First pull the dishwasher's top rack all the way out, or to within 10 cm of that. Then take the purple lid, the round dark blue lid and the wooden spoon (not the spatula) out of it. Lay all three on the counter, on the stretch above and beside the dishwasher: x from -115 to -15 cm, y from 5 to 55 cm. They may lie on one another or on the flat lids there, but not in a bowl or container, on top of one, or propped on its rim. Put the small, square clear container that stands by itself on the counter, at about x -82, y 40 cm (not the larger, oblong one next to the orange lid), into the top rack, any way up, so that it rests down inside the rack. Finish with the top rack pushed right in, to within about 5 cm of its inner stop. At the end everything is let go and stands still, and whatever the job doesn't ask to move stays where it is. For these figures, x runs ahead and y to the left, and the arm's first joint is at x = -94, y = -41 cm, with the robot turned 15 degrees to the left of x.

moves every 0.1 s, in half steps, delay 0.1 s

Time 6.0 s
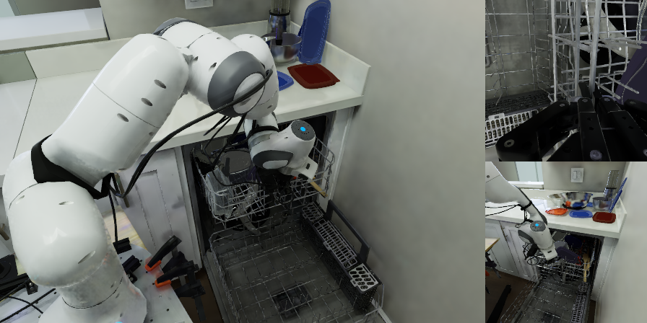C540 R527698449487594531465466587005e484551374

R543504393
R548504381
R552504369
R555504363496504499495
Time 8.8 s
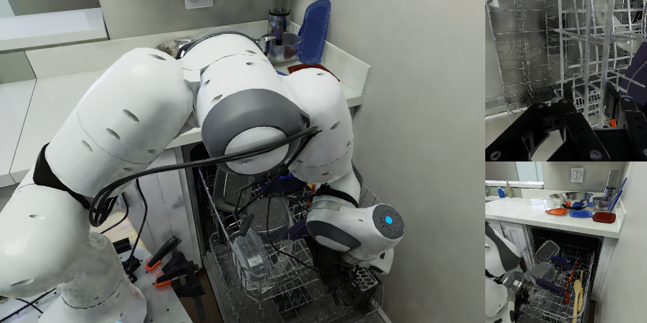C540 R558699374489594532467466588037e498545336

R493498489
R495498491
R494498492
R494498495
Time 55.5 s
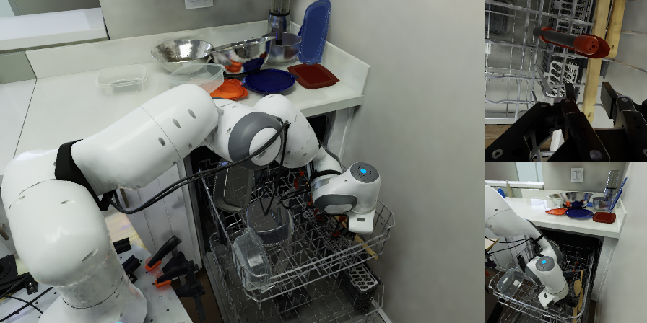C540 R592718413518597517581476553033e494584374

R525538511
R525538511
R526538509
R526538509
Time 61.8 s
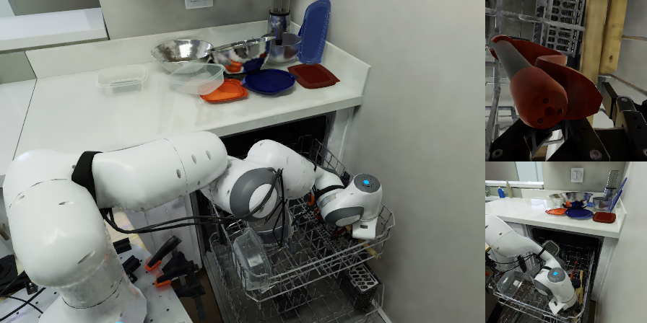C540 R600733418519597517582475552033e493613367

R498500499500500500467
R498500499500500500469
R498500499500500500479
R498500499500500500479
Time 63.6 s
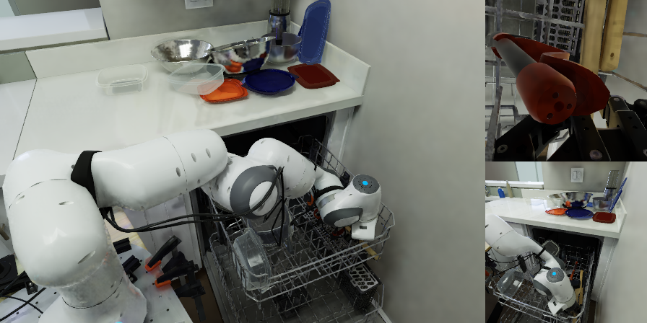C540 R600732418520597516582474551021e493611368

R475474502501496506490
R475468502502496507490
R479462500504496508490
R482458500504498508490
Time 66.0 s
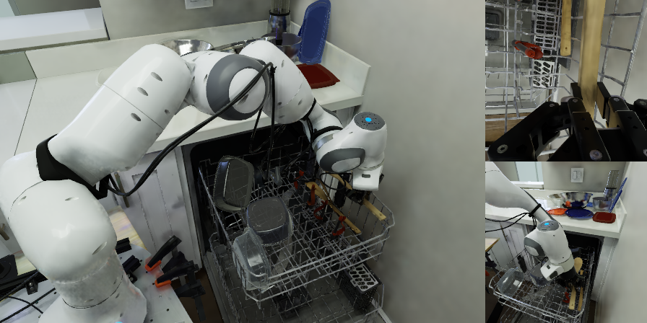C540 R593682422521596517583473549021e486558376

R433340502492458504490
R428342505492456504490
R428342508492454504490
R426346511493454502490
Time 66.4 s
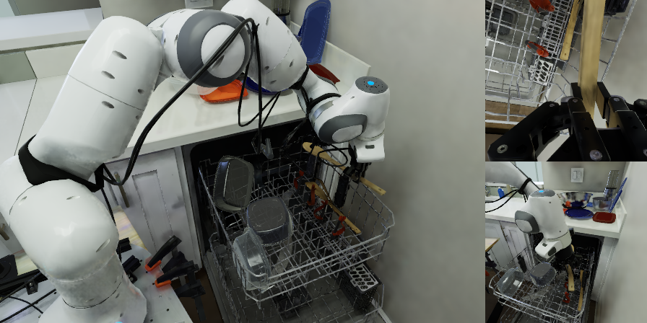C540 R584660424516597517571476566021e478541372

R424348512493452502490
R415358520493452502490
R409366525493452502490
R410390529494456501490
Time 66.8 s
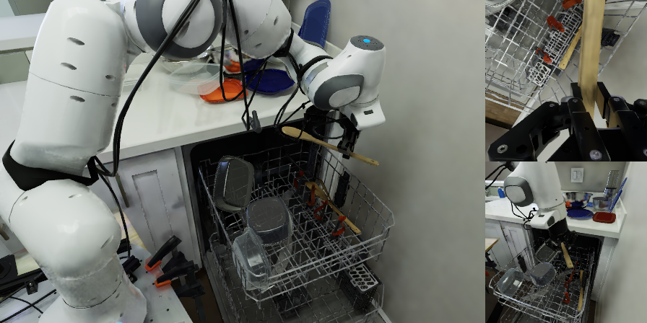C540 R571637429510598517550480584021e468527366

R416412532497462500490
R423428530497466500490
R448450519497476500490
R448458522497478500490
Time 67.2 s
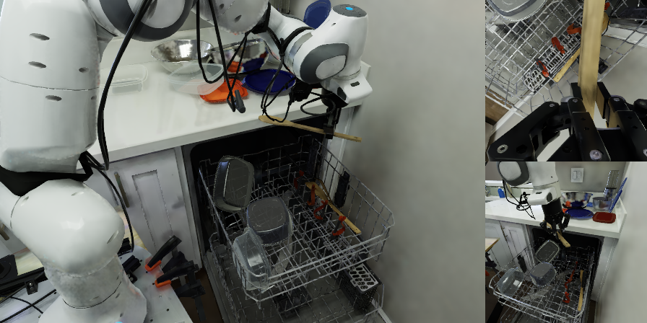C540 R559627434507598516536482592021e461521362

R443462528497476500490
R434460536497474500490
R447462529500480500490
R445464532500480500490
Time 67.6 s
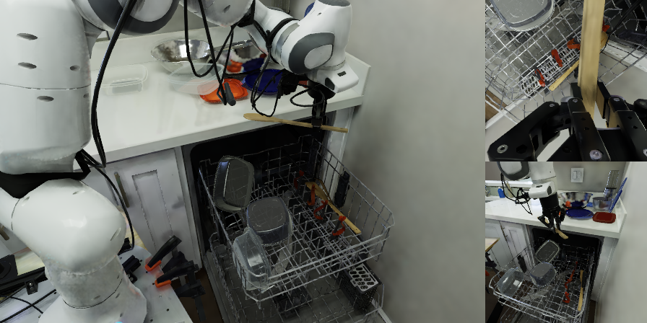C540 R550625439505599515525484596021e457518361

R440468531500478500490
R431470536497476500490
R446472530499482502490
R443472533499482502490
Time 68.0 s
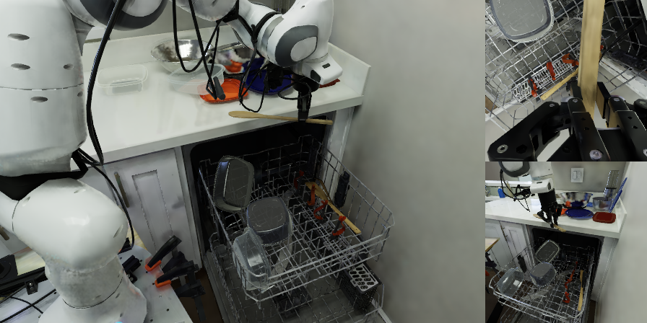C540 R539623445503599514514485598021e454517360

R442472535500482500490
R434472539498478499490
R449474530500482500490
R445472532499482502490
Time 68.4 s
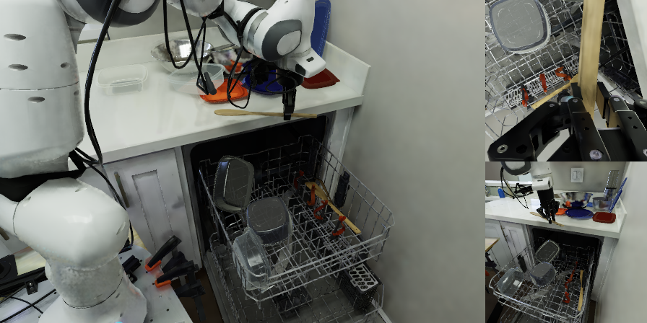C540 R529623451502599513505486599021e451516360

R443472533499482502490
R437472538497478500490
R450472531498482499490
R448472534500482500490
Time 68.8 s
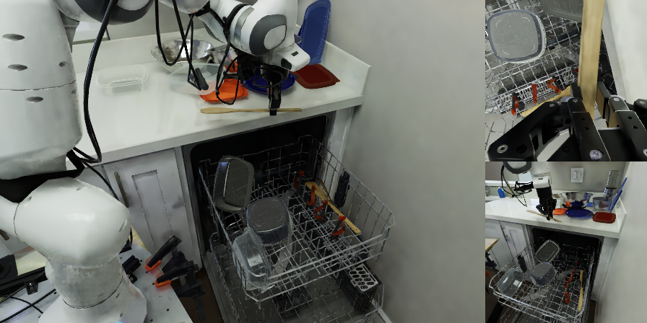C540 R519622457500599512495488599021e449515360

R445472538499482502490
R437472541499480502490
R452474533497484500490
R451474537498482499490
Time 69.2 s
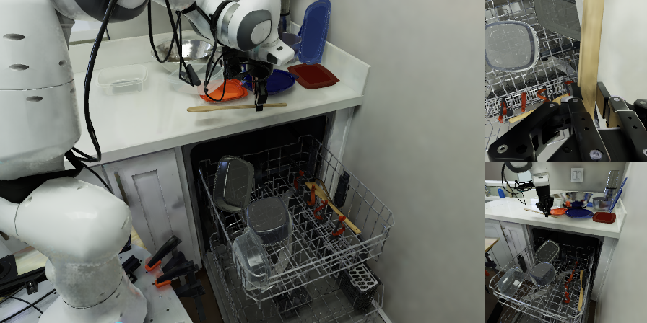C540 R508621462498599511486489598021e447515361

R450474541498482499490
R440472549499480502490
R455472541499484502490
R457480545499484502490
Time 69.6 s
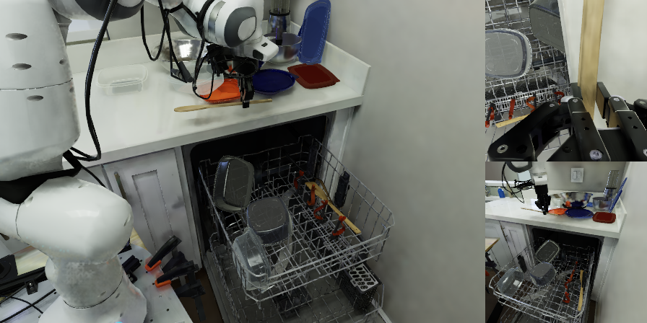C540 R498621467497599510477490597021e444515362

R458490551498484499490
R456498552498484499490
R454514558498486499490
R459528562497488500490
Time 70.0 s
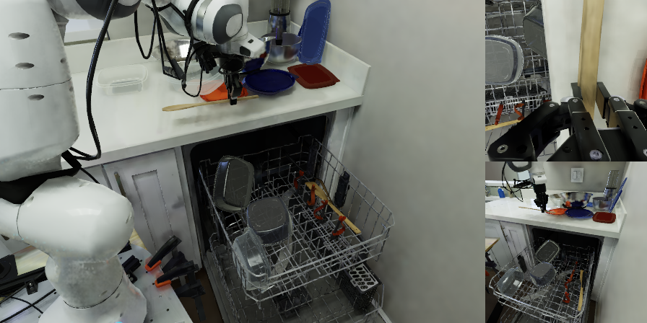C540 R488621471497600509469491594021e443515363

R481526554500494500490
R491532555
R499532554501500498490
R500532552
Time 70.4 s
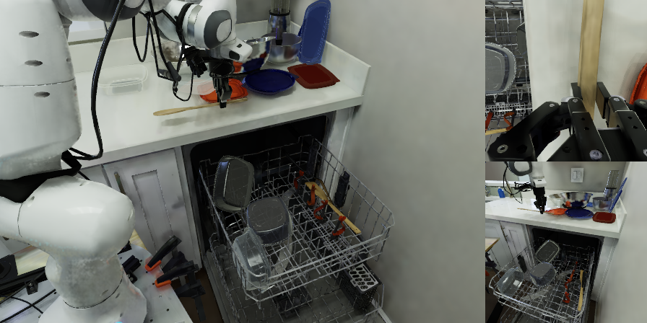C540 R480627475495600507463492593021e442517366

R502524551
R505520551
R508516546
R510512545504504498490
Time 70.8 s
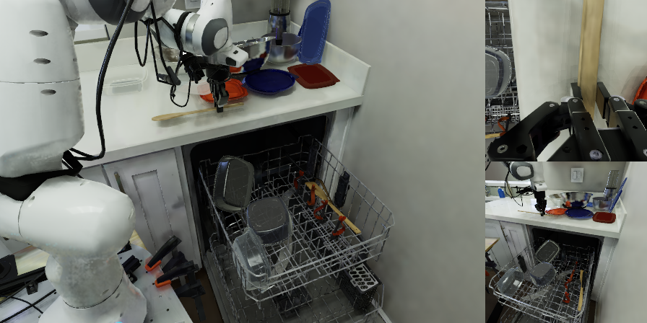C540 R477632477495600506462492592021e442519369

R511510543504506498490
R511508540504506498490
R511508540503506500490
R511510540503506500490
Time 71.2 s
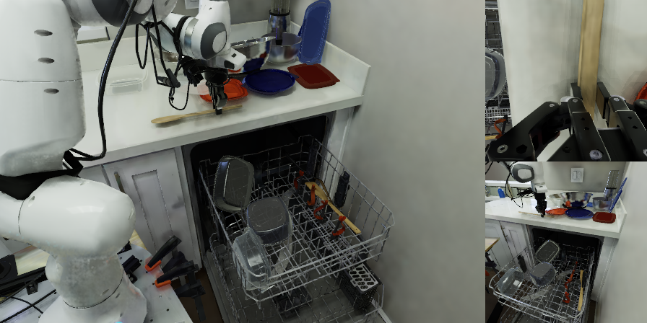C540 R476635478495600507461492592021e442520371

R512506539503506500490
R515502538503506500490
R516504537503506500490
R515504536503506500490
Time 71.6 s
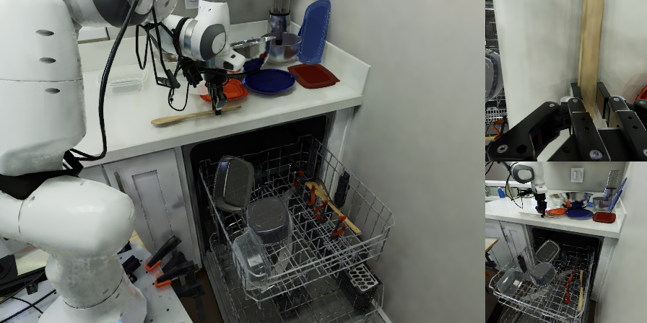C540 R475635479495600507461492592021e442520372

R515504536503506500490
R515504536503506500516
R514502533501506498516
R514504530501506498516
R514504527501504498508e513514516
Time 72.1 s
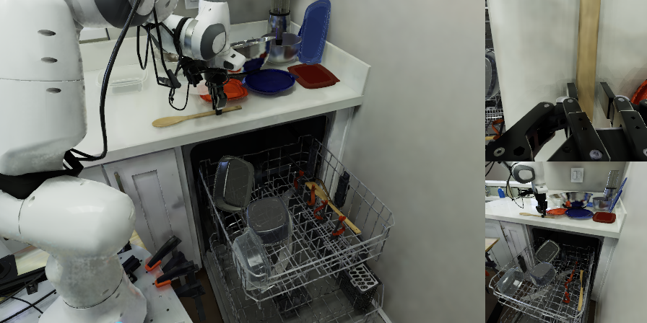C540 R476635480496600507462492592032e442521372

R515502523e514514514
R515502520
R513502516
R514502514
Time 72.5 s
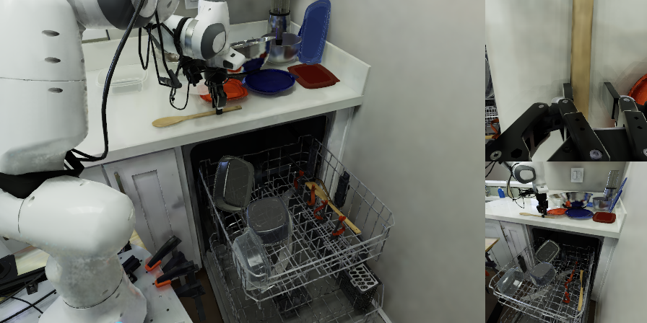C540 R476635482496600507462492592036e443521373

R513502513
R513502513
R512502510
R509502508
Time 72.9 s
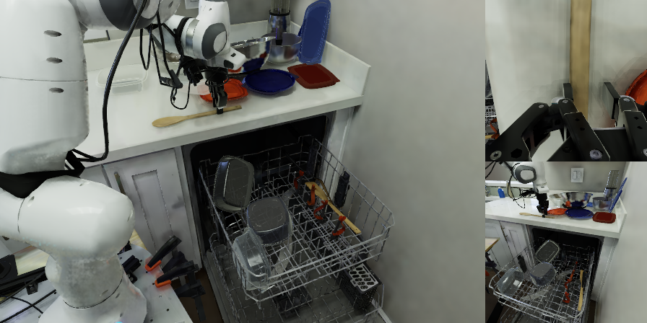C540 R476635483496600508463491593036e443522373

R506502505
R503502503
hold
hold
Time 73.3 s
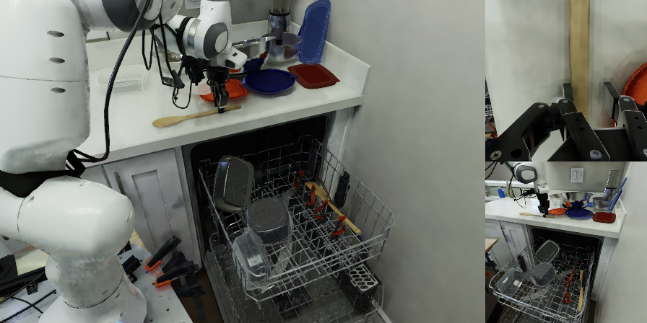C540 R477635484496600508463491593036e444522374

R500502497
R500502497
R500502497
R491474498
R483444499
R461406504
R441372508
R414358509
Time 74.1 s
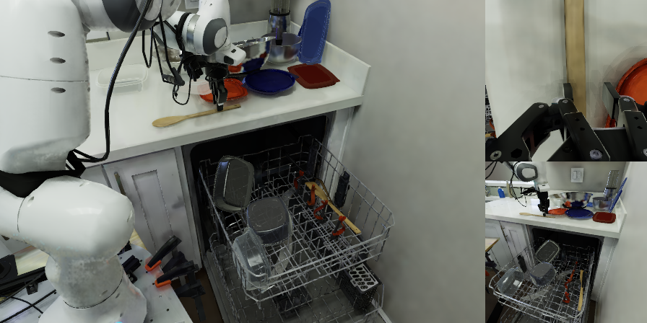C540 R475630486496600507464492593036e443521373

R396356506
R391380505503500503500
R394406505
R404428506505500504500
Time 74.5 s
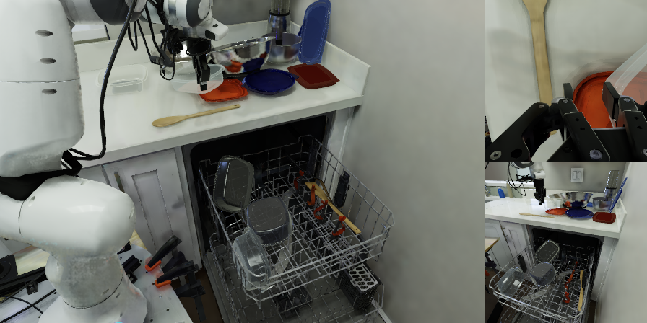C540 R462615489495600508464491593036e439519370

R409446510505498507500
R406456513506498508500
R403460513507498511500
R397462518510500513500
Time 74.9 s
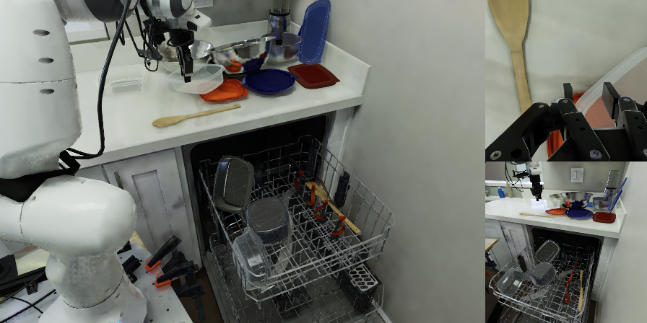C540 R449611493494599510463489592036e436518370

R393464522511500515500
R394466526513500516500
R395468529513498516500
R393470531511498517500
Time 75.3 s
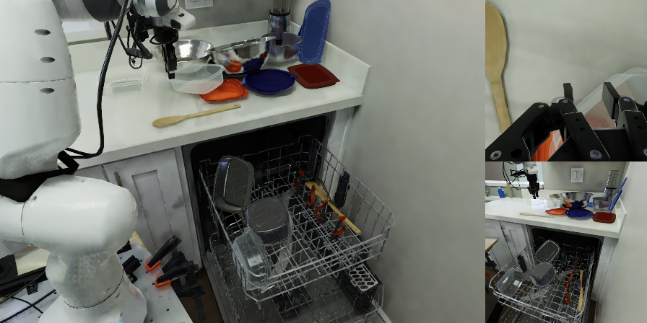C540 R435609496489599513463484592036e434518370

R394472534511500517500
R397474536510500516505
R405476535511500515505
R416476532510500513505
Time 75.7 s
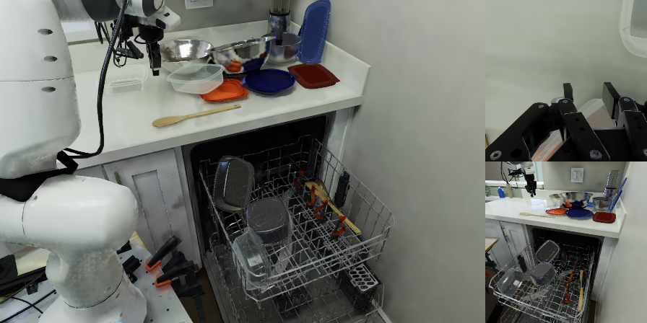C540 R422607500484597516463479591039e432519371

R430476528510500513500
R444476521508500512500
R451476519507500511500
R456476515507500511500
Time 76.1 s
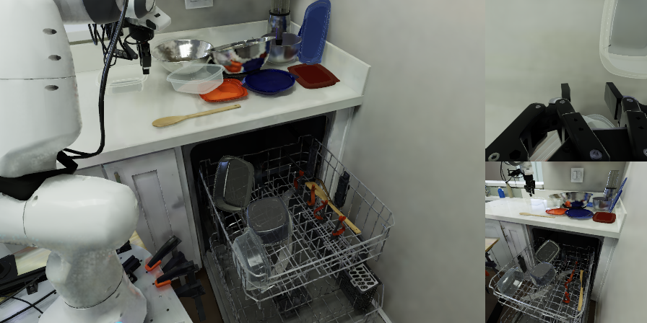C540 R413607503481596518464476590041e431520373

R457476514506500508500
R460476513506500508500
R460476513506500508500
R461476512506500508500
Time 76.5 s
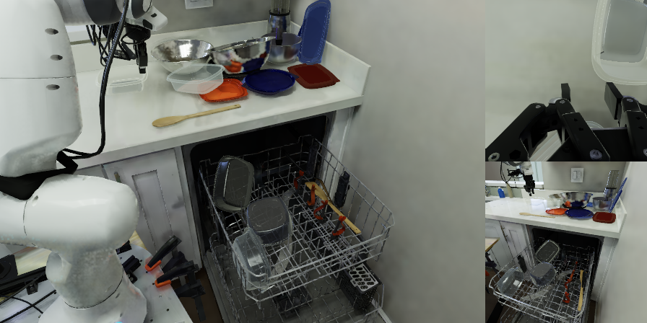C540 R410607505480596519464474590041e430520374

R461478512505500509500
R467478509505500509500
R472478508506502508500
R476478506505502507500
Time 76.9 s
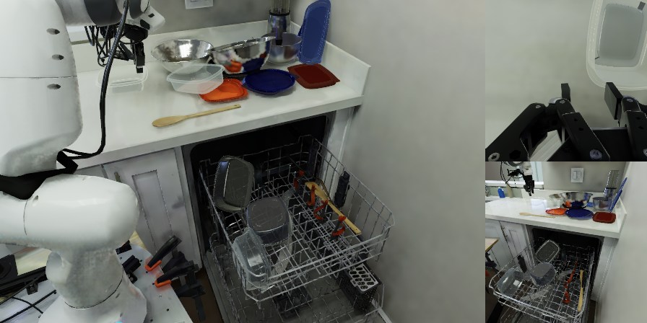C540 R408607506478596520464473589041e430521374

R478478505505500507500
R477478502505500507500
R479478503505500507500
R483480502503500505500
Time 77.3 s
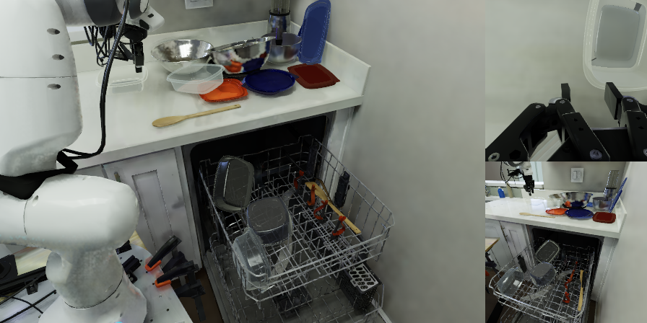C540 R406606506477595521465472589041e429521375

R491484498
R499488494
R505492494
R506496492
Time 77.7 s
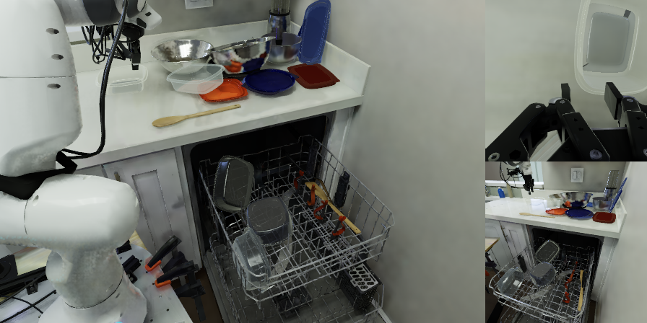C540 R404605507475594522466470589041e429521375

R505496491
R502498491
R501500490
R499502489
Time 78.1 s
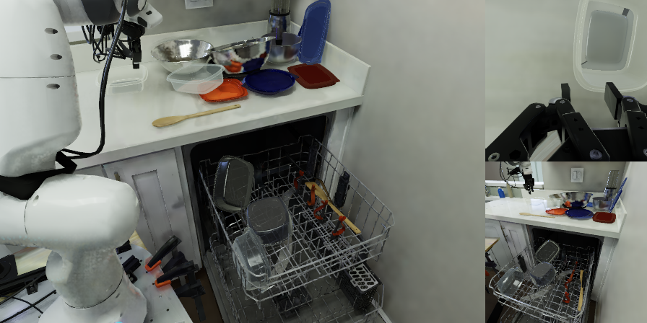C540 R405604508475594523466470589041e429521374

R501504490
R501504490
R501504493
R501502496
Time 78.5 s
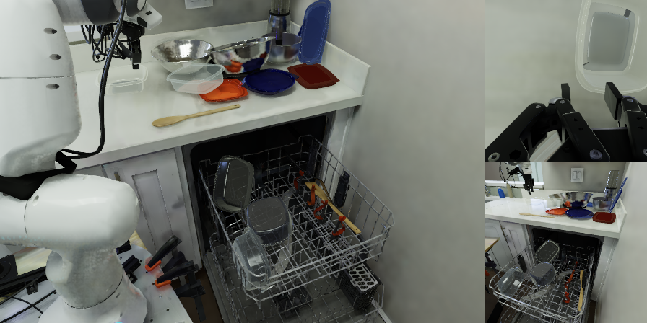C540 R405604507475594522466470589041e429520374

hold
hold
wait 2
R476516501504506495500
R452534501509514492500
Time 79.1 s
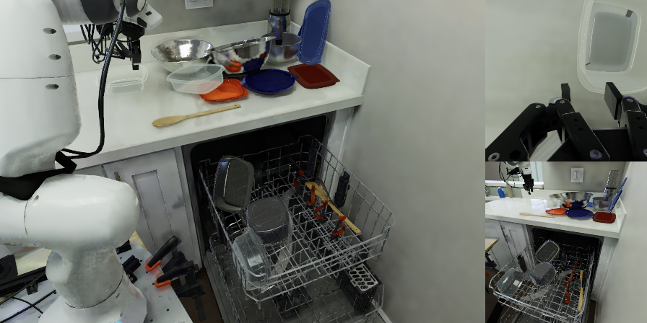C540 R405604506476594522465470589041e428520374

R431550505513520487500
R422560503514526483500
R429556501514524483500
R443556509513522485500
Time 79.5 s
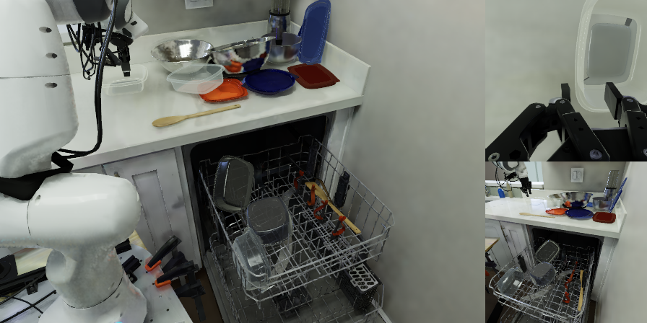C540 R393612506483594529472467590041e424520373

R457558517513518487500
R476564529511514491500
R485568540508510494500
R491562542507506495500
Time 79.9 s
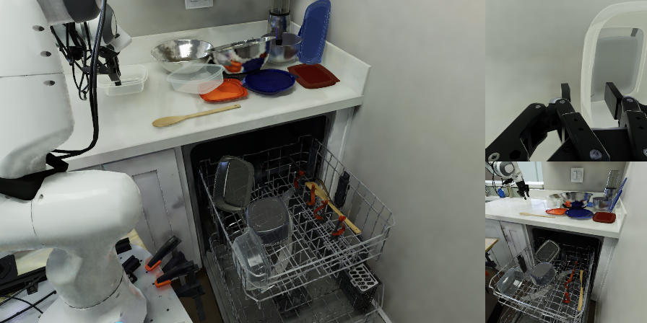C540 R388618505488594533476466591041e420521374

R494556545505504497500
R492546543505504497500
R490538544505504497500
R487530544505502497500
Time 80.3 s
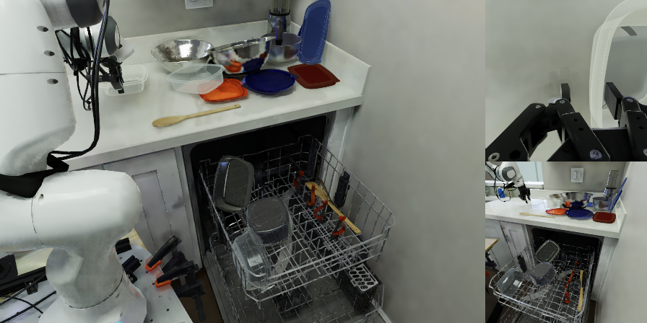C540 R388626506489594533477465591041e420523377

R487526541505502497500
R486530538
R486536538
R488540539
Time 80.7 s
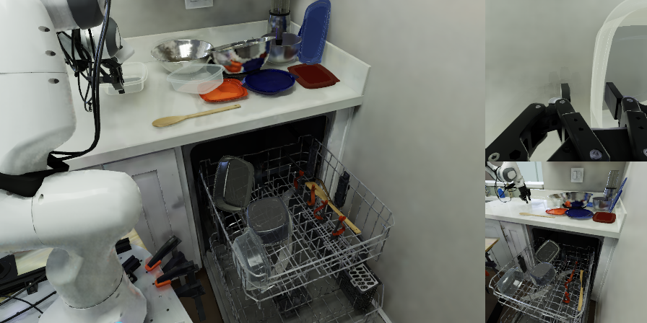C540 R388626508489593534477465591041e419524378

R488544539
R488538539
R488528539
R488518537
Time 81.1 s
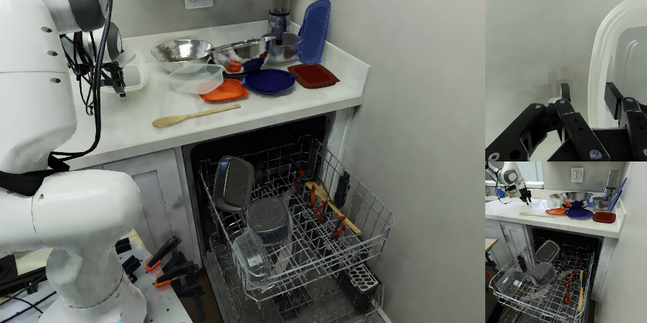C540 R388630508489594533477465591041e419526380

R488512537505502497500
R487510534505502497500
R489510532505502497460
R488512529504502498460
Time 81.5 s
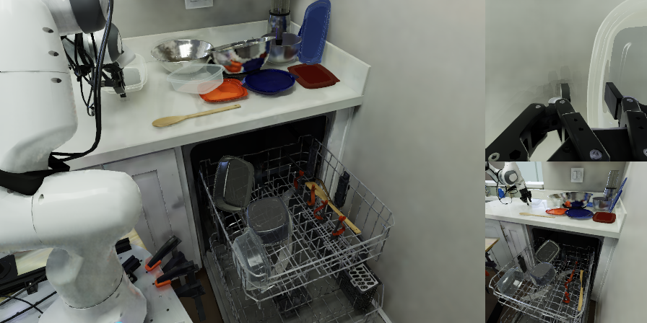C540 R387631509490594534477465591040e419527381

R494510523503502500460
R497506516500502500477
R501498508500502500491
R501500498498500499491
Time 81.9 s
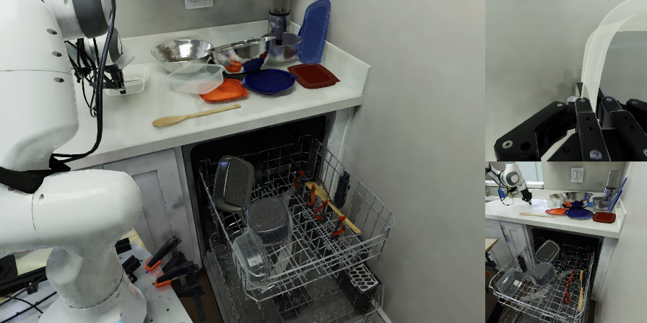C540 R386632513491593536478463590009e418529384

R504500493498500499491
R502500491
R502500491
R502500491
R502500491
R502500491
R502500491
R502498491
R502498491
R502498491
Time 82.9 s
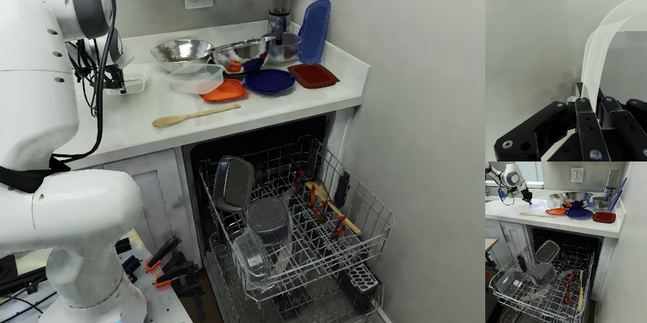C540 R386632514491593536478463590009e418530384

R501500493
R502500494
R501500496
R501500496
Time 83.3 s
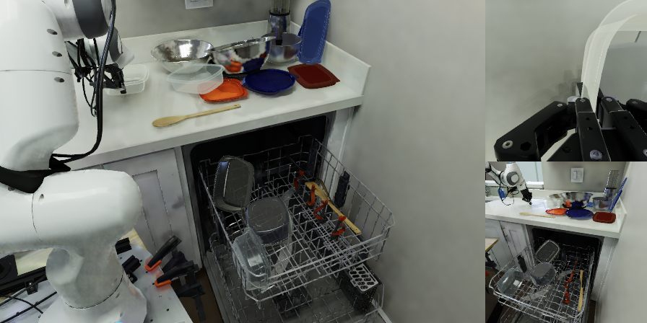C540 R386632513491593535478464591009e418530384

R501500496
R501500496
R501500496
hold
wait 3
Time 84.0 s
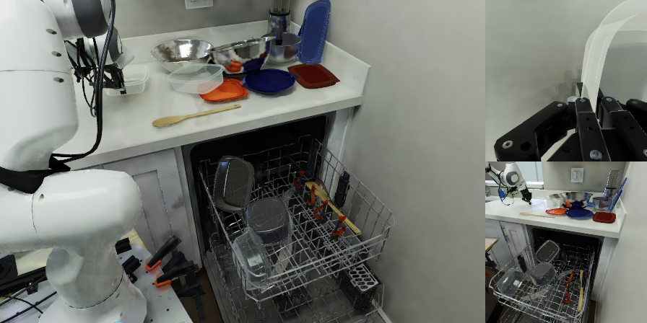C540 R386632512491593535478464591009e418529383

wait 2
R503468497
R504436493
R512406479498498499491
R520382467497496497491
R540378440492490491491
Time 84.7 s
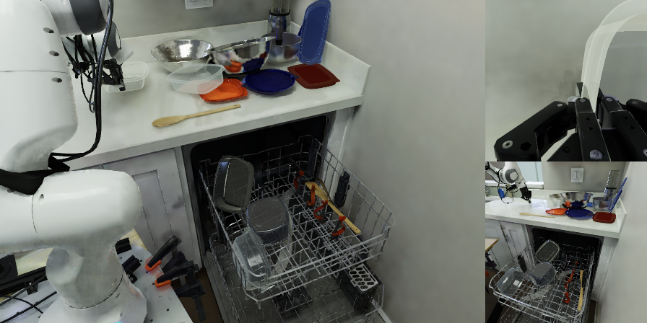C540 R387627511492594534478465591009e419526380

R558384418486484486491
R566408409484480482491
R568428413484480482491
R562444419486480483491
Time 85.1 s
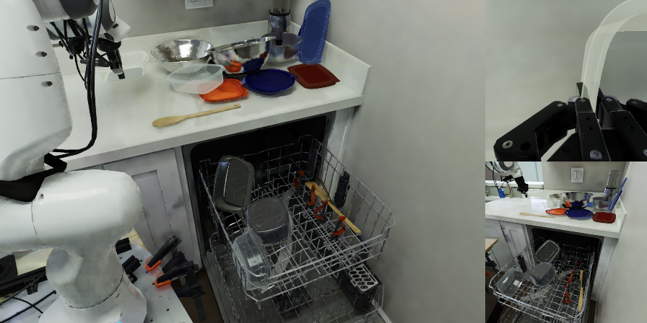C540 R396610498498597526470475592009e421517369

R545462443490482487491
R542464447492482488491
R543460445490480487491
R550454437487480484491
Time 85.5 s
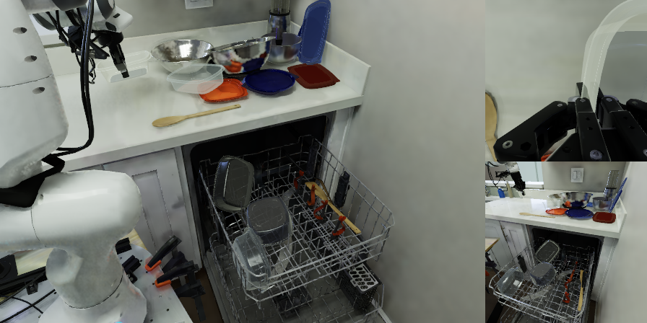C540 R402607490503598520463482591009e423513362

R541456451491482489491
R542452449491482489491
R548454446490480487491
R556454440487480484491
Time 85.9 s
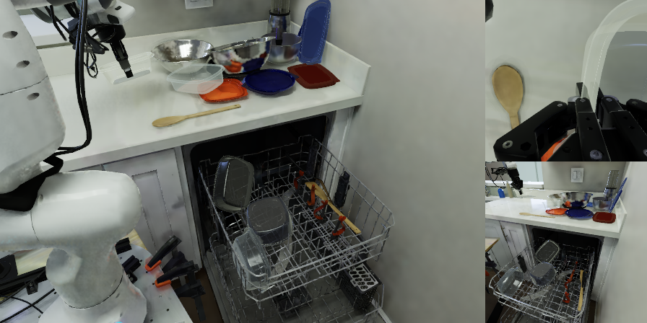C540 R409602481509599514457491590009e424510355

R544460453492482488491
R547460453490482487491
R552460450489480485491
R560460444487478484491
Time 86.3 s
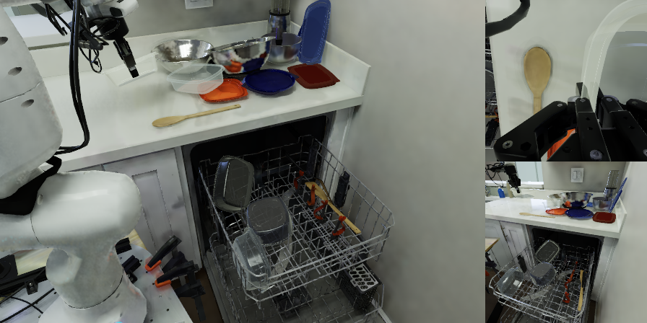C540 R417598472516598508451501587009e425508350

R549464457491480489491
R553466458489480488491
R558468455487478487491
R568468450486478483491
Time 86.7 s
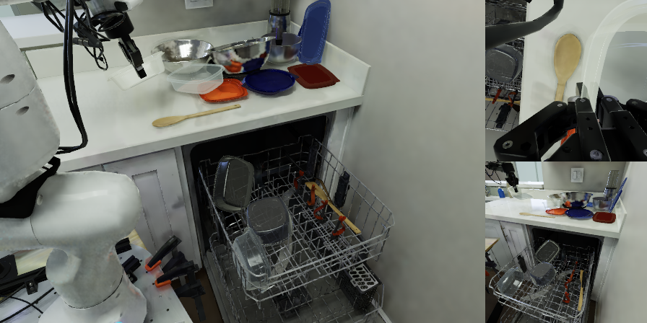C540 R427595463525597502445513582009e426507344

R553472461489480488491
R556472461489480488491
R562474460487478487491
R573476457486476483491
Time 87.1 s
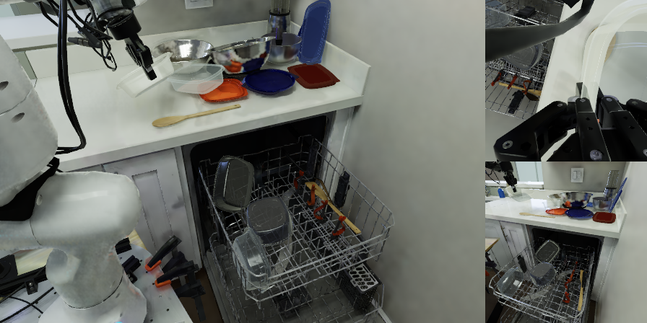C540 R435594456531595497441522578009e427506340

R558478468489480488491
R561480468489480488491
R567482467487480487491
R576482462484478484491
